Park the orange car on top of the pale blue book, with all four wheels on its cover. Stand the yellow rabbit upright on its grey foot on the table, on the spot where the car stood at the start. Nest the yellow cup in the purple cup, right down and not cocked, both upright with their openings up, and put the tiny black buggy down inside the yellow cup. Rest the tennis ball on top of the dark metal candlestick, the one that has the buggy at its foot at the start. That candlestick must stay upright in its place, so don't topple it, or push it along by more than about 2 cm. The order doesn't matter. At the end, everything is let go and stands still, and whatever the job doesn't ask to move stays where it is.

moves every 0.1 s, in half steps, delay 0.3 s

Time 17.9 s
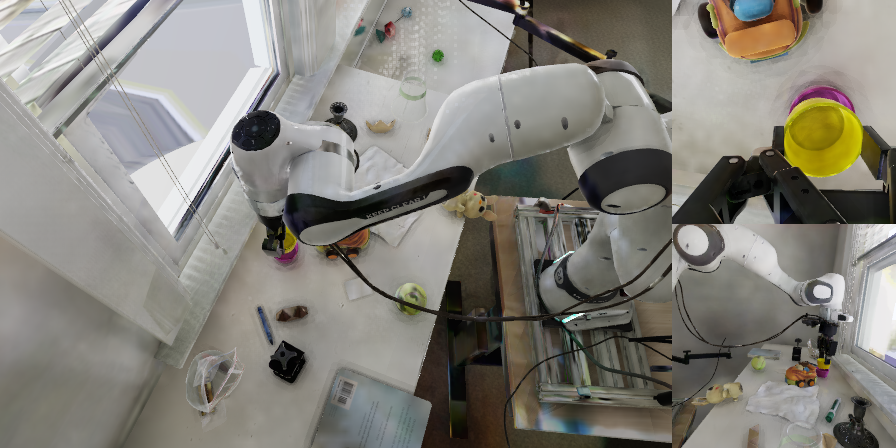C562 R472710351500600501484501401057e590621347

R497482486
R499492492
hold
hold
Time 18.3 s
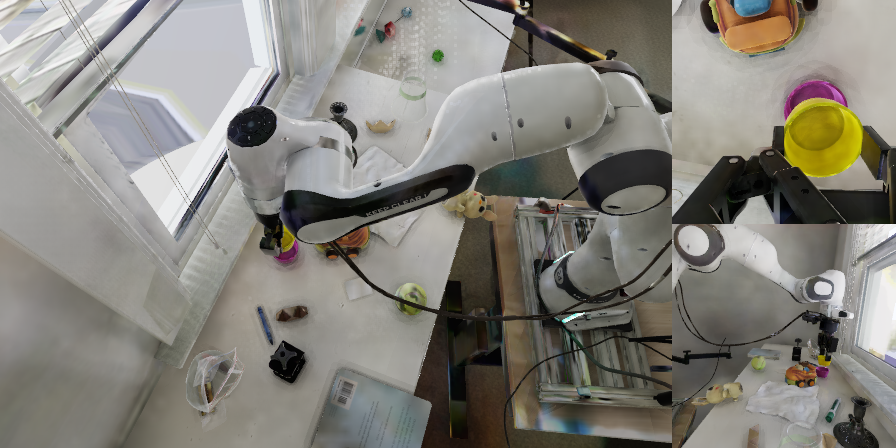C562 R471707350500600501486501401057e589621347

hold
hold
R502502495
R502502495
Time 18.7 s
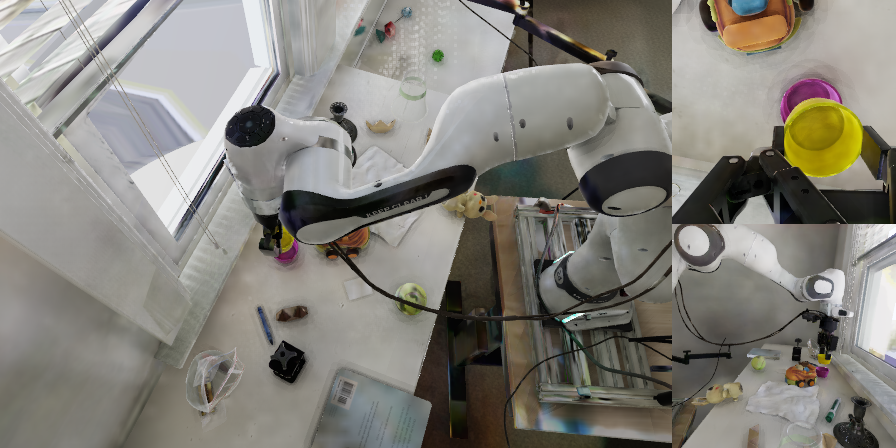C562 R471706350500600501487501401057e589621347

R501502496
hold
hold
hold
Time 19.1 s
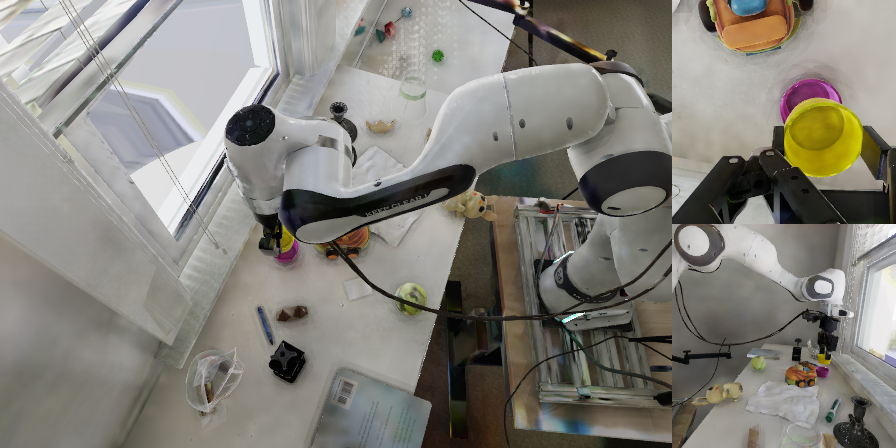C562 R471706350500600500486500401057e589621347

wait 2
R503516501
R503532503
R501544502
R498550501
R496550501
R496548501
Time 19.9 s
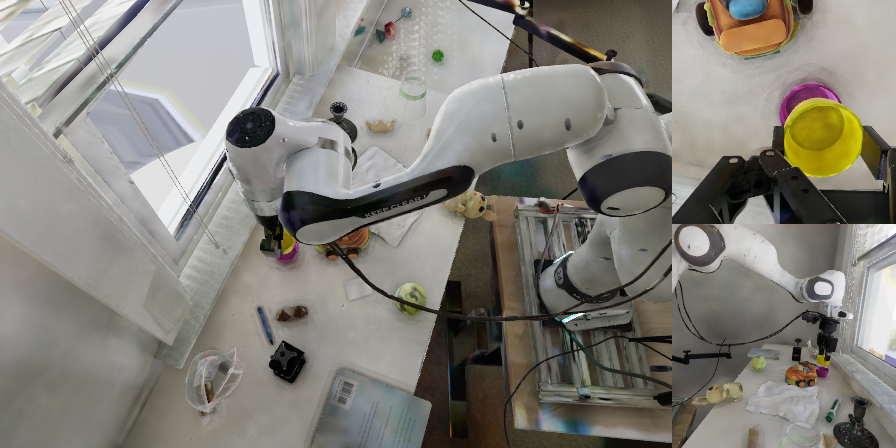C562 R472709350502600500486500401057e589621347

R496540501
R496532499
R496520499
R496512499
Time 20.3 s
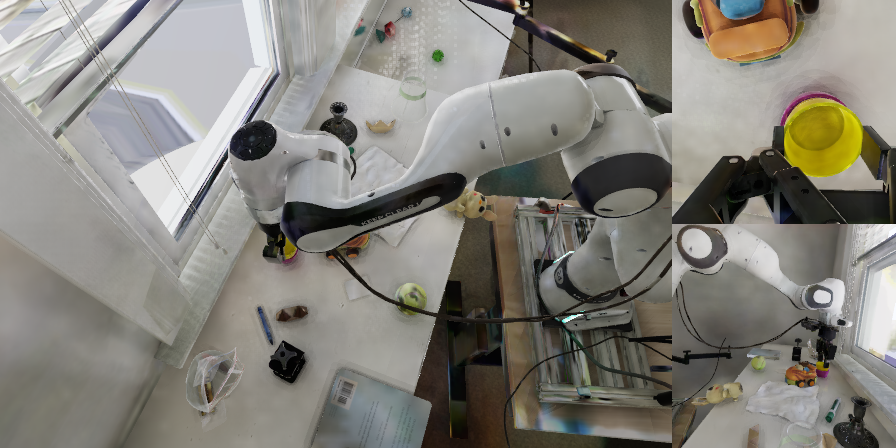C562 R472717350502600500486500401057e588622347

R496512499
R496512499
R496512499
R498512501
R500512500501500502521
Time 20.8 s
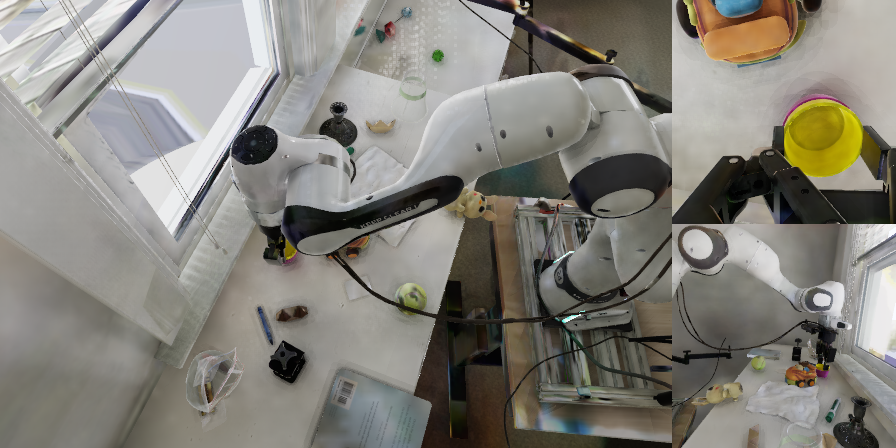C562 R471718350502600500486500401057e587622347

R502512499500500500521
R504512501502500499521
R503506501502500499515
R498494501503500501506
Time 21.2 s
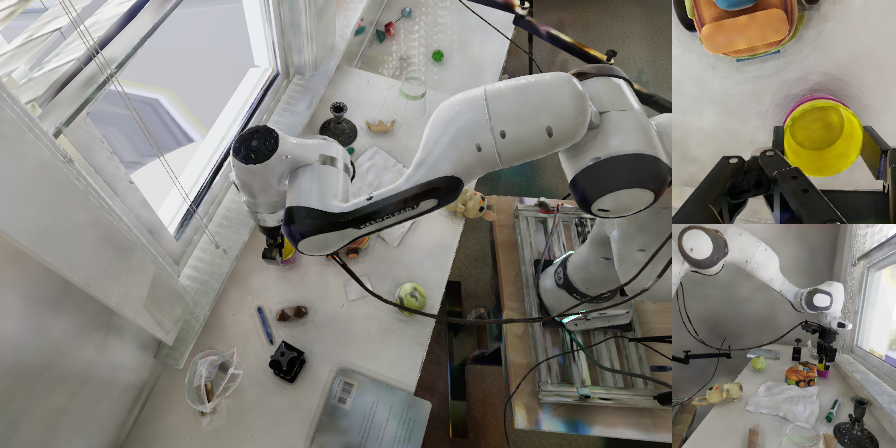C562 R471718350500600500486500401064e587622347

R496486501
R499486503
R499486503
R499488504
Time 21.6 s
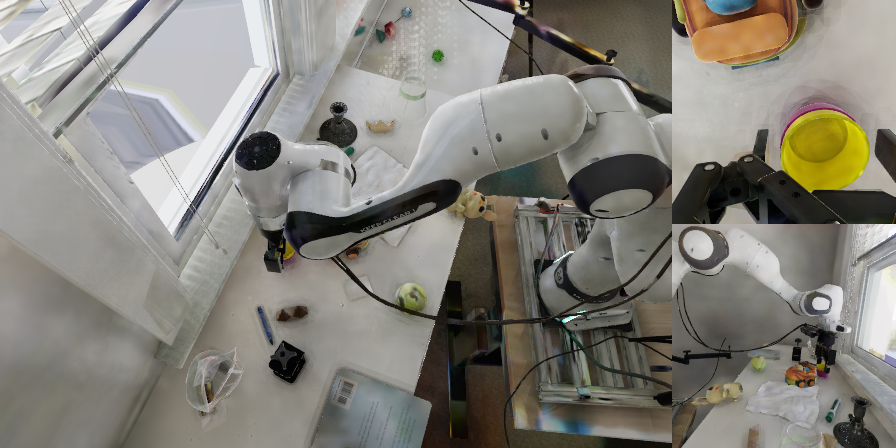C562 R471721349500600499486500401078e587623347

R501490504
R501494504
R503498503
R503500503
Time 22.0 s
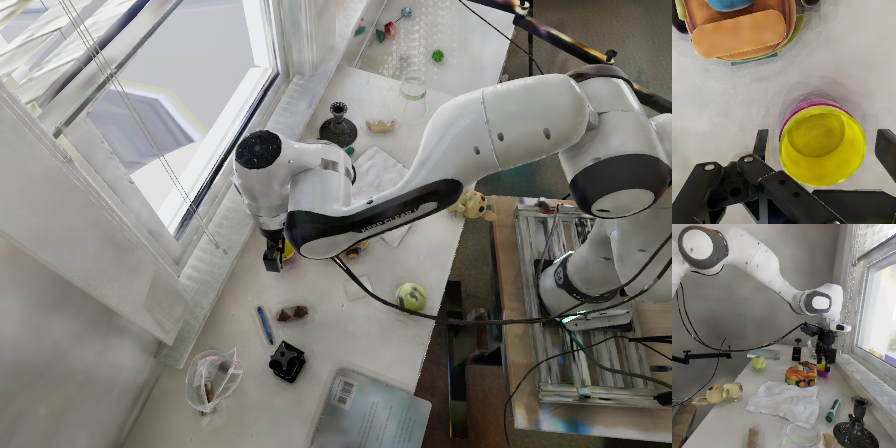C562 R471719349499600500487500401078e587622347

R504502501
R504502501
hold
hold
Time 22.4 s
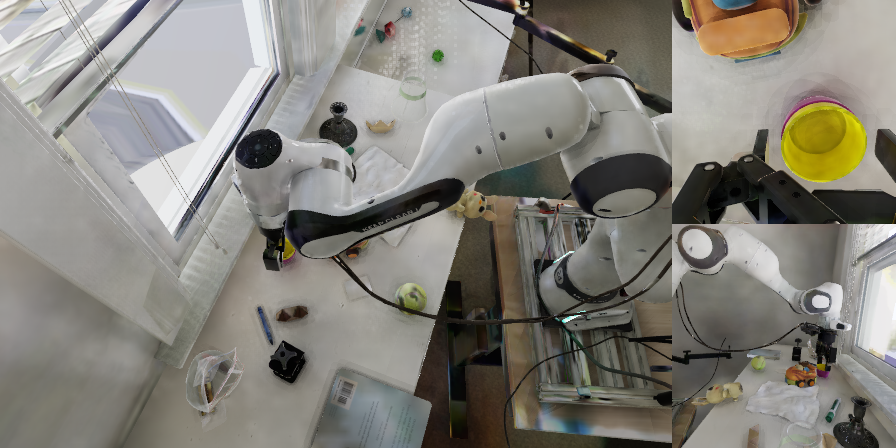C562 R471719350499600500487500401078e588622347

hold
hold
hold
hold
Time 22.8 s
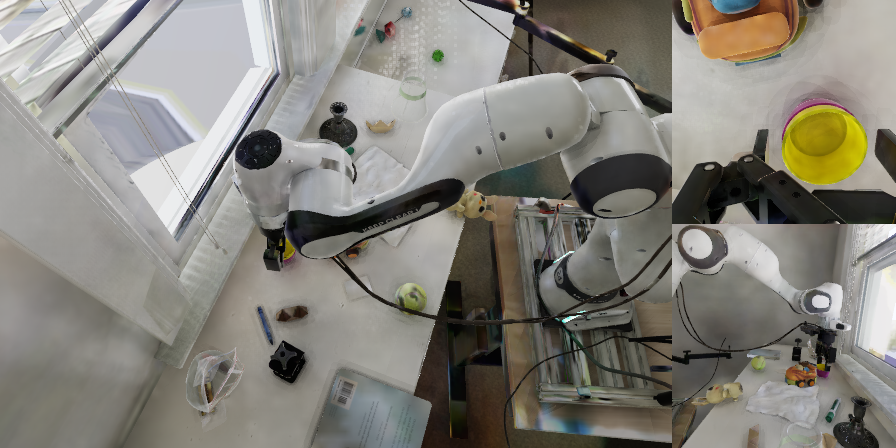C562 R471719350500600501486501401078e588622347

R499480503
R499460503
R504428524503504501500
R509406543504508505500
R524416589512516509460
R534436624515524514460
R545468650520528514462
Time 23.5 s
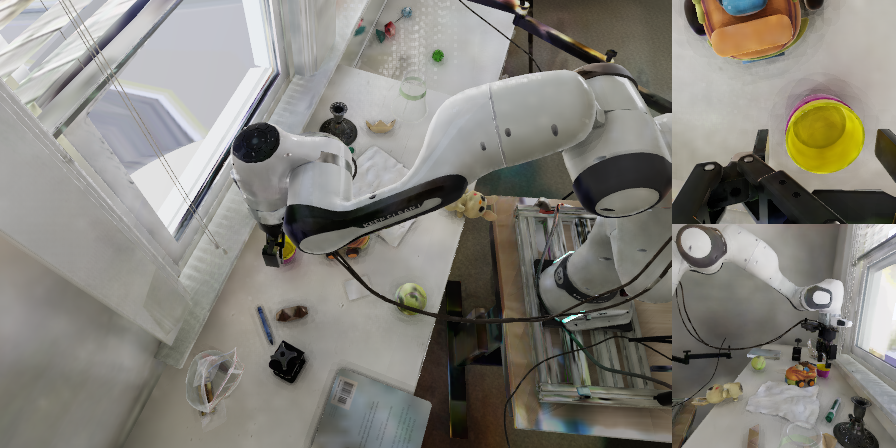C562 R471714351500600501485501401078e589621347

R552492658521532516472
R553506659521532518481
R553510655522532520491
R552514651522530520500
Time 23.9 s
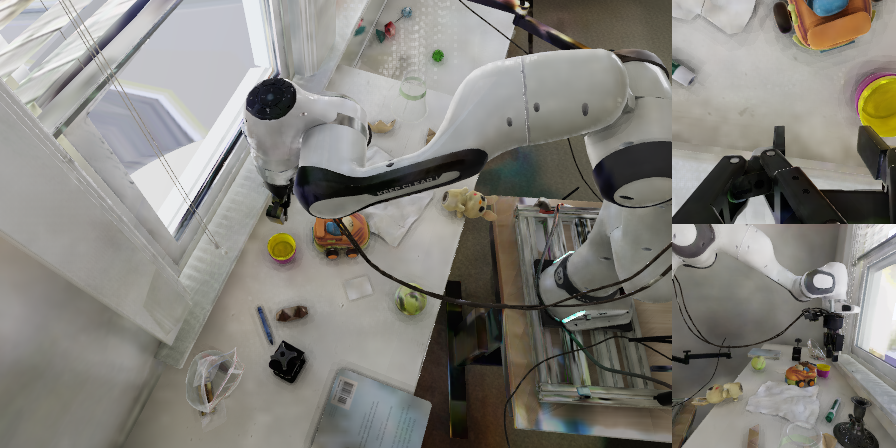C562 R475703373495599512471511405047e596616349

R551518648523528522500
R547536630518524519500
R542554612512518515500
R531560574506510511500
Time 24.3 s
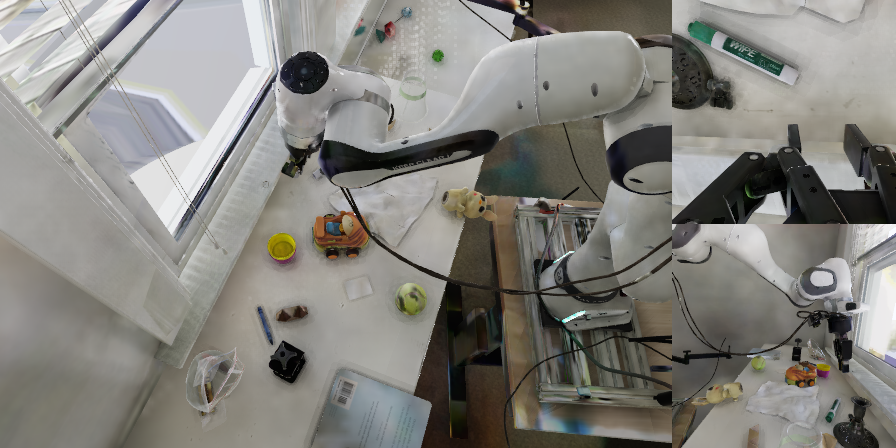C562 R482704399491596526454520413037e601614352

R519560546503504508500
R503542520502500506500
R494528506
R490516501
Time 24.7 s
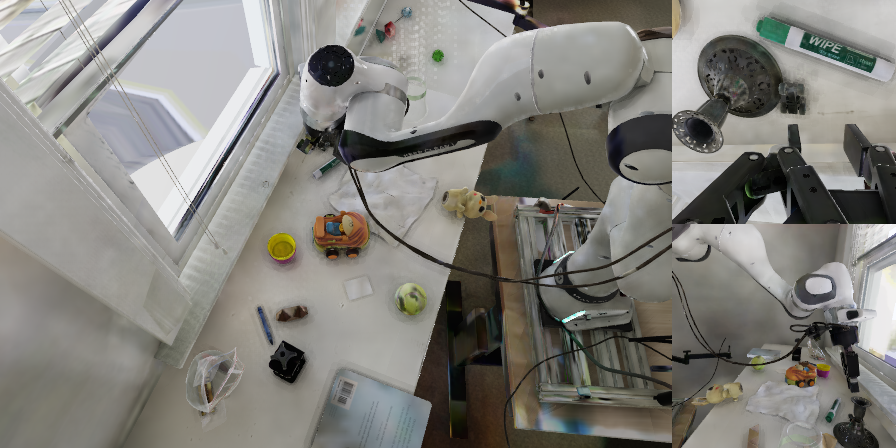C562 R489711414489594533446522419037e602613354

R489510500
R491510499
R494510500
R496508501
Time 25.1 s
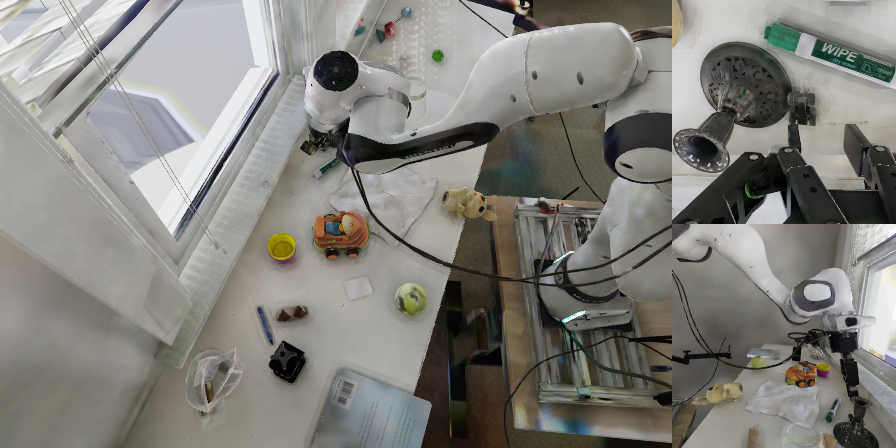C562 R489713415489594533446522419037e602614354

R498504501
hold
hold
hold
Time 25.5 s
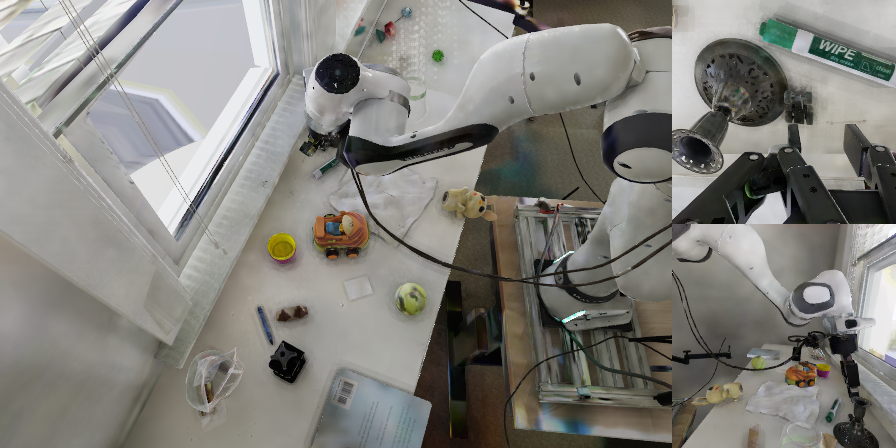C562 R488714415487593533446521419037e602614355

hold
hold
hold
R508506506510502516500
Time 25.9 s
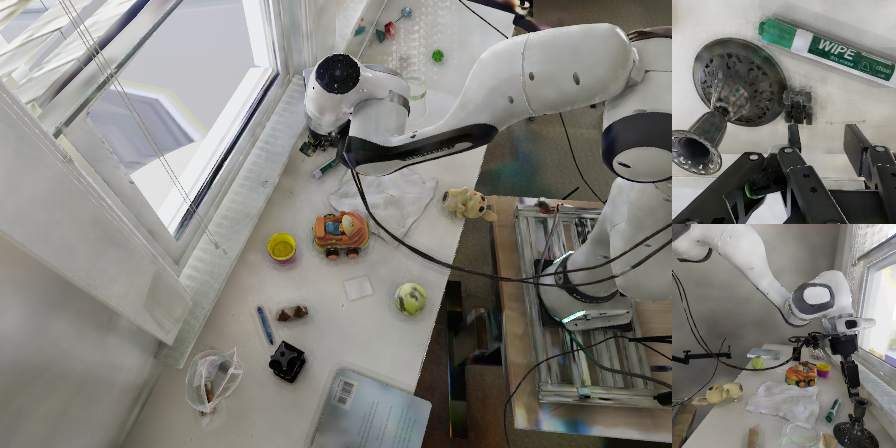C562 R488715415487593533446521419037e602614355

R518514508518504534500
R531526510525506546500
R546528505526506548500
R547520494515504537500
R534518494507504525500
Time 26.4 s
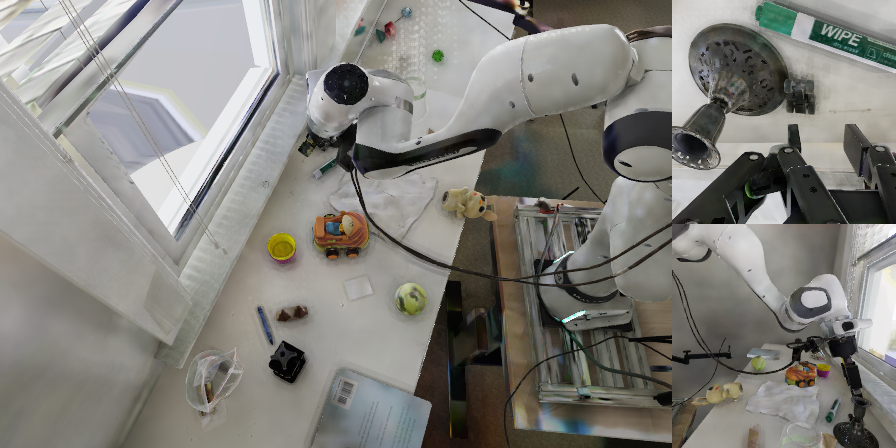C562 R486716418478589540443522421037e603613355

R518516502504504518500
R503512509504504511500
R496512512503502508500
R492514513
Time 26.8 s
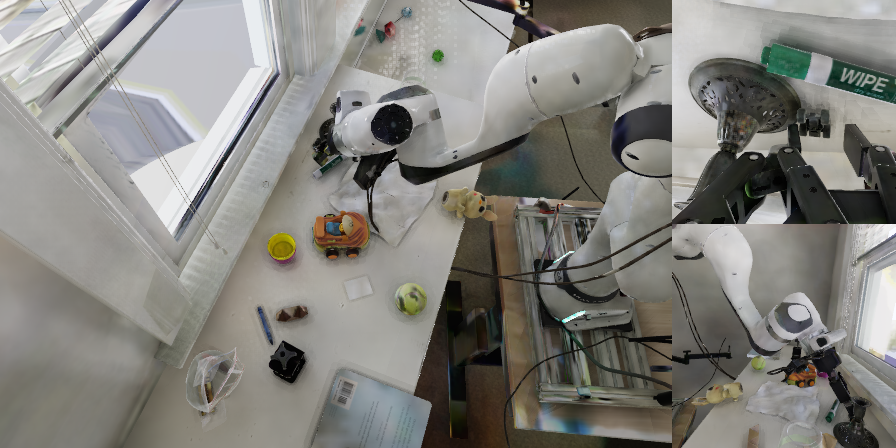C562 R491721419462579549438518423037e606612355

R489514517
R489508517
R488502515
R488498513
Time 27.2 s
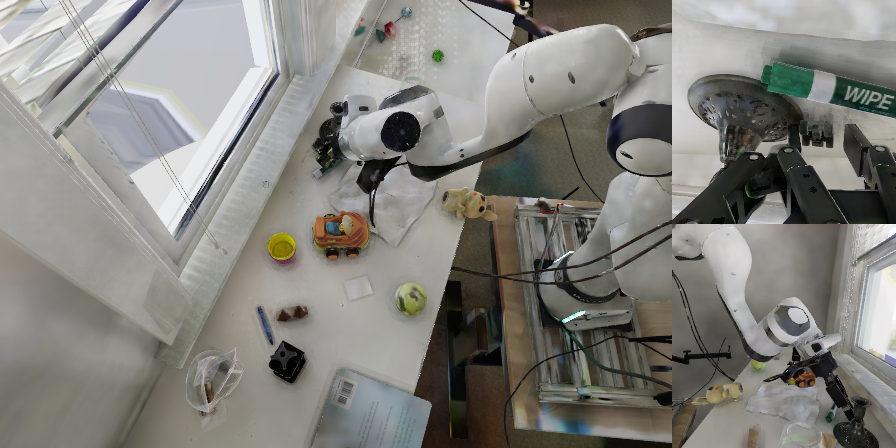C562 R492723419460578549437516424037e605612356

R488498513
R488498513
R488498513
R490498512
R493498509
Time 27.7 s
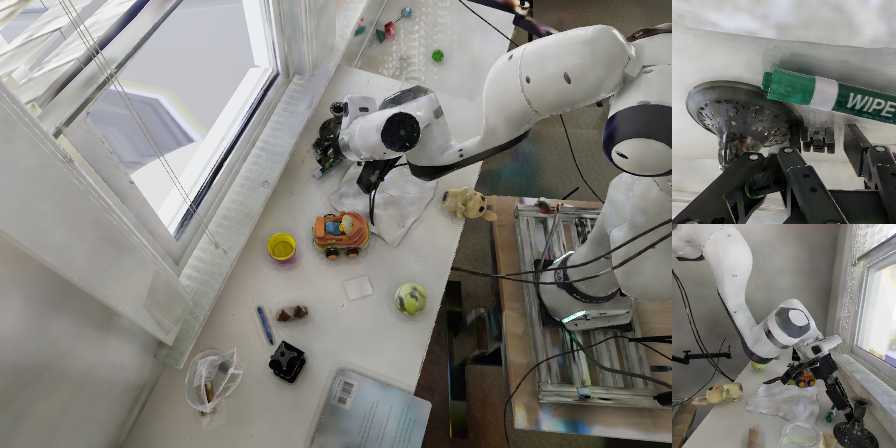C562 R491724419460578549437516424037e604613356

R496498506
hold
hold
hold
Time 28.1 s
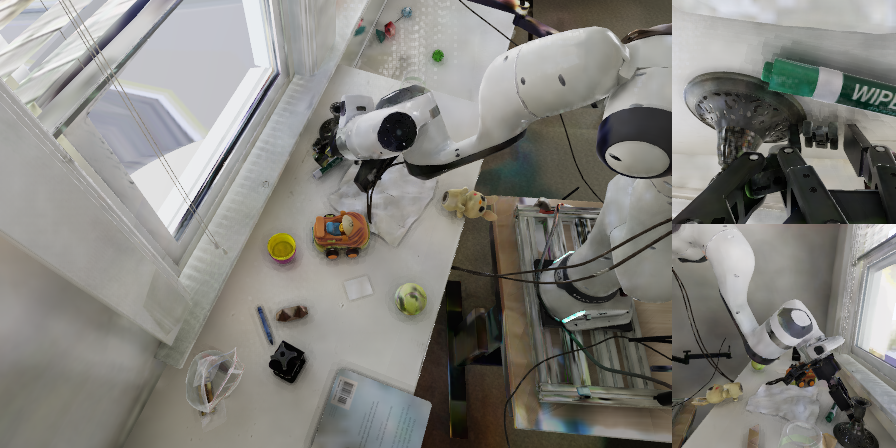C562 R490724421460577550437517424037e603614356

hold
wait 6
R502498499499500498462
R502500499499500498462
R502500499499500498465
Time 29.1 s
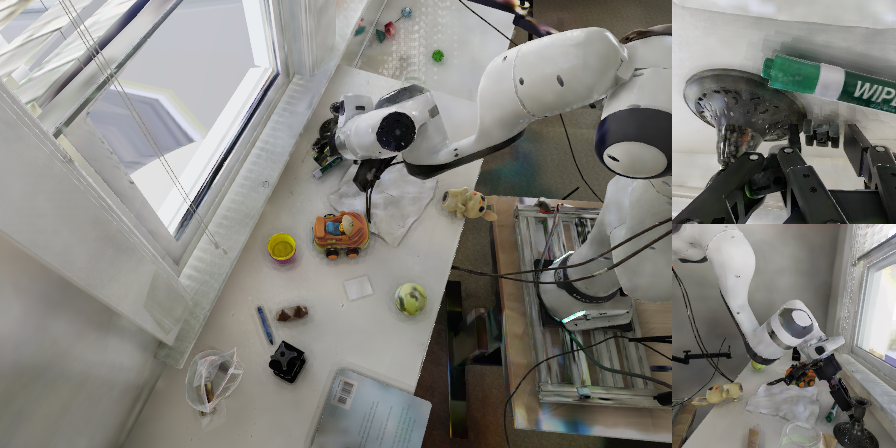C562 R490724421460577550437517424037e602614356

R502500499499500498475
R502500499499500498475
R502500499499500498475
R502500499
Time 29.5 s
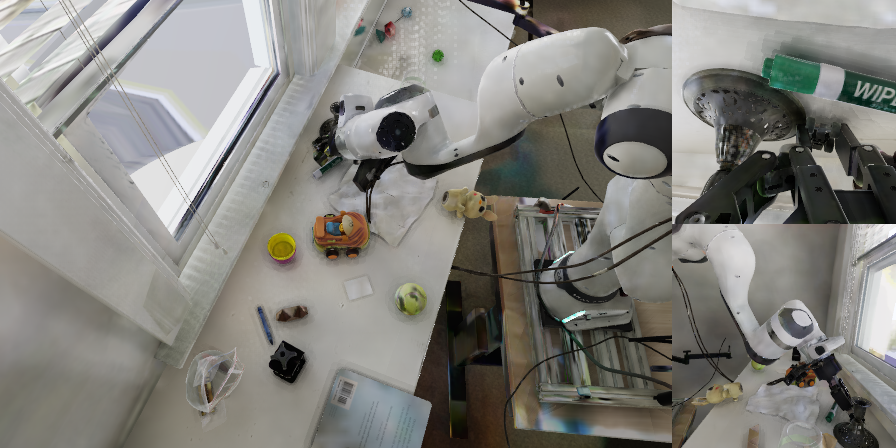C562 R490724421460577550437517424025e602614356

R503500497
hold
hold
R504500501
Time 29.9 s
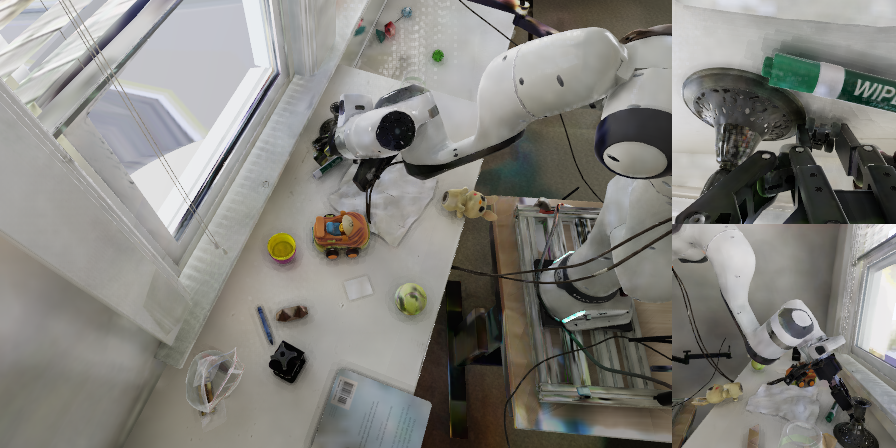C562 R490724421460577550437517424024e602614356

R504498501
R503498501
hold
hold
